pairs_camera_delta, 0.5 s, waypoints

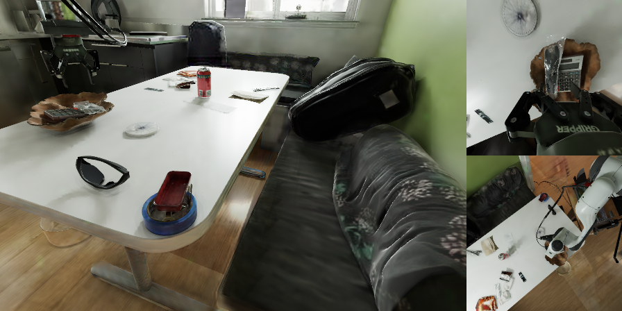R -491 -228 723, -5 86 50, -74 31 -60, 71. Camera 317, 3 -86 -51

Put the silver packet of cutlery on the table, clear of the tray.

position x=+3 y=+67 z=+40 rotation rx=+0.7 ry=-1.5 rz=-1.8 grip=-1
